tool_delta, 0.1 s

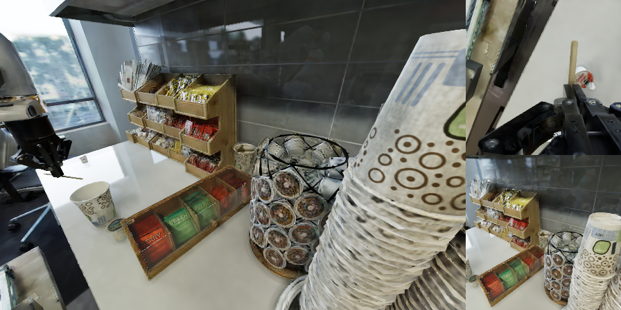R -521 267 414, -2 100 -2, 20 2 98, 5. Camera 414, -1 47 88, 100 2 0

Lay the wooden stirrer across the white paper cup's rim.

R449490490499498500495
